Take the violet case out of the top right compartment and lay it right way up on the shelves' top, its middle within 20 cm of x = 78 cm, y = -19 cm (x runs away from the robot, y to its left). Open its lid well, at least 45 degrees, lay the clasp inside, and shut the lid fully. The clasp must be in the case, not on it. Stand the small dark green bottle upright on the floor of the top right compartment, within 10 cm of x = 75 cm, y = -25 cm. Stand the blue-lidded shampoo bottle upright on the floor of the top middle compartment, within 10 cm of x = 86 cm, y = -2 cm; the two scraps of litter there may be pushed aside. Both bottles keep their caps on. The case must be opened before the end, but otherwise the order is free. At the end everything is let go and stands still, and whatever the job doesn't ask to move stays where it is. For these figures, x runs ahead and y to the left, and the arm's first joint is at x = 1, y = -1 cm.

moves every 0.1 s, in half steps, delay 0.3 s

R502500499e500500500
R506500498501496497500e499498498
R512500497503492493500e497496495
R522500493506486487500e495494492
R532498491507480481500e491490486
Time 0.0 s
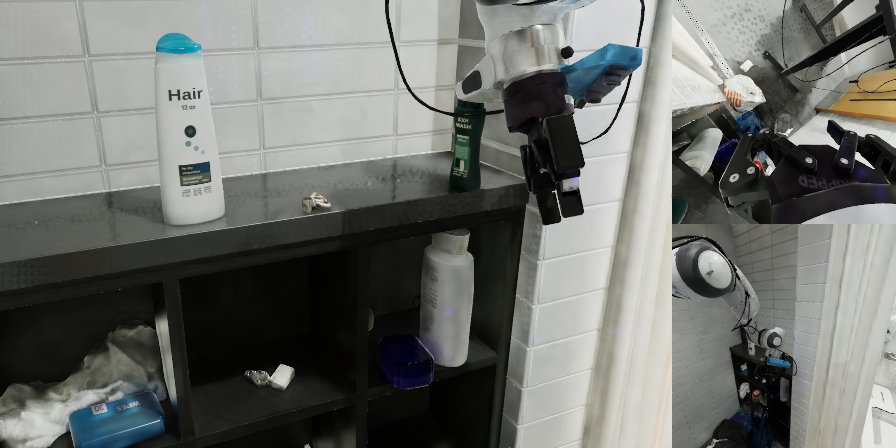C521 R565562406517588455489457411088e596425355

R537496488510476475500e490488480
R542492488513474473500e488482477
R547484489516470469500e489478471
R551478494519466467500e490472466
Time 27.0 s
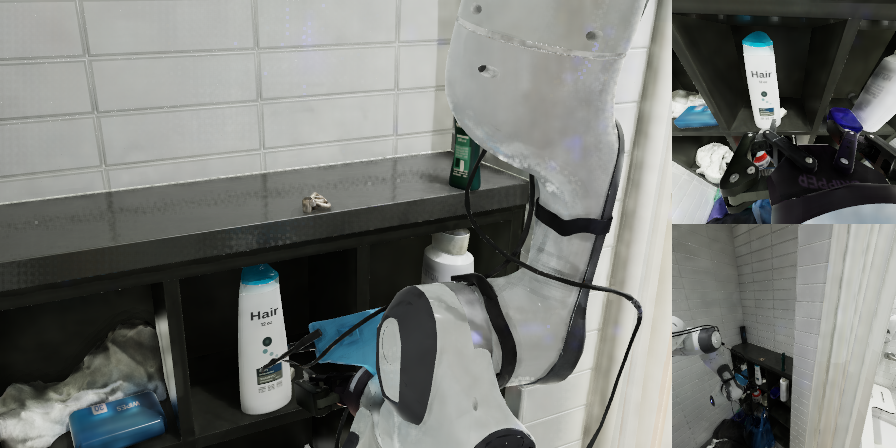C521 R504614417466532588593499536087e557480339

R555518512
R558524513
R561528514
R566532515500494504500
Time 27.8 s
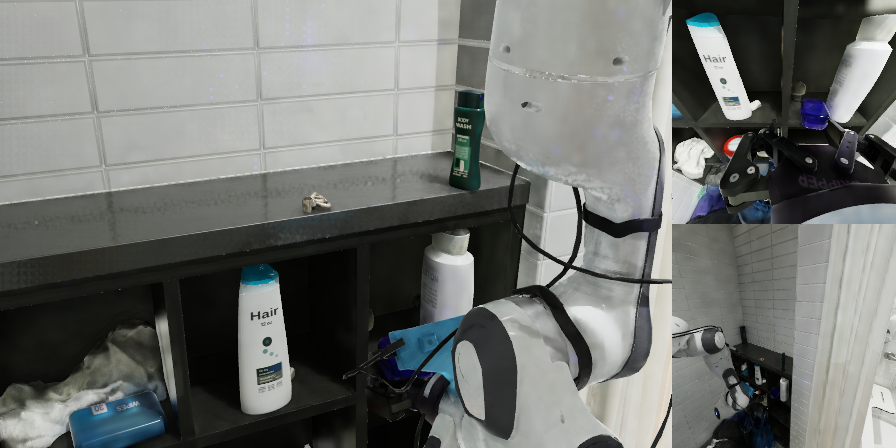C521 R525620422466532589593499536087e559482342

R525518506501494502500
R520516506502494503500e498522494
R515516505500494504500e496522490
R511514502500494504500
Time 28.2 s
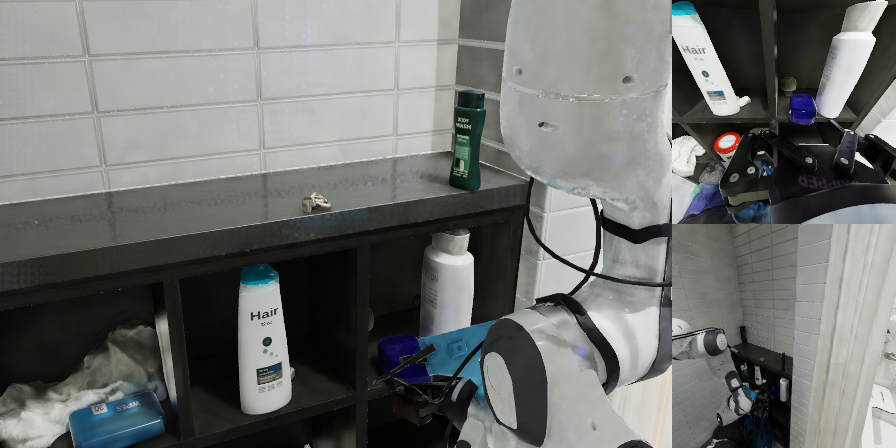C521 R532622423467532589593498536087e560484344

R507514500502492503500
R505514497501492502500
R505514497501492502500
R500512496502492503500
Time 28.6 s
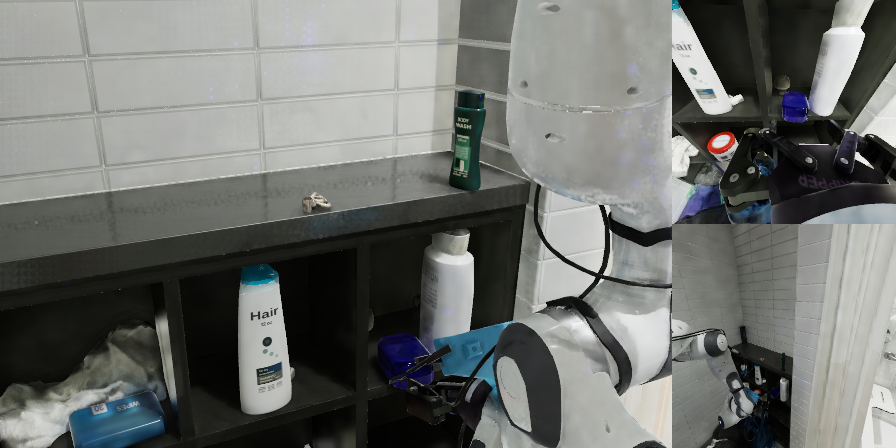C521 R536623425468532589594499535087e561485344

R495508496502492503500
R490508495502492503500
R488506496500492504500
R488506496500492504500
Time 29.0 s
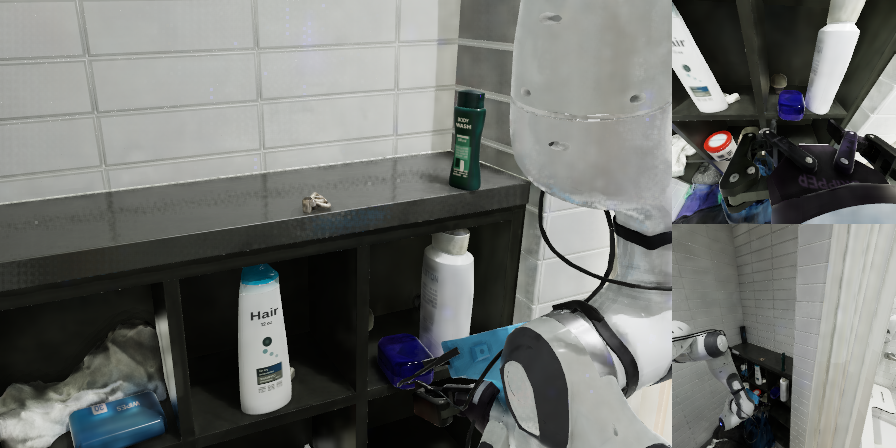C521 R538624425468532589594499534087e561486344

R488506496501492502500
R491506496501492502500
R493506497
R494504499
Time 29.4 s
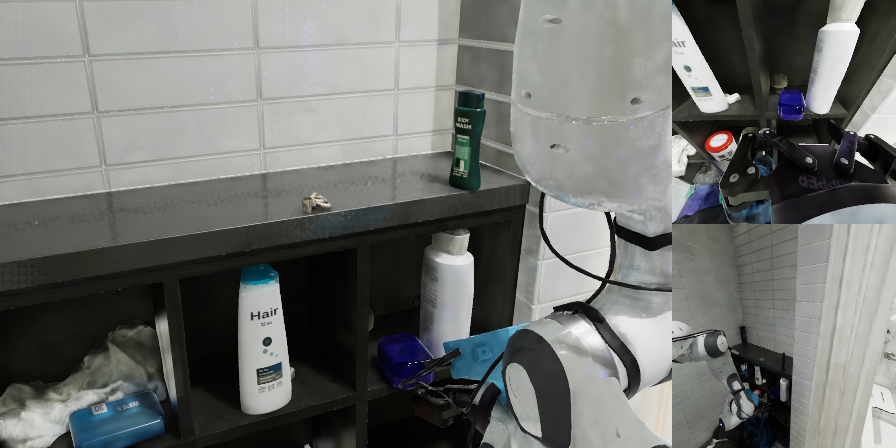C521 R537624425466532589593500535087e561486344

R496502500
R497502502
R498500504
hold
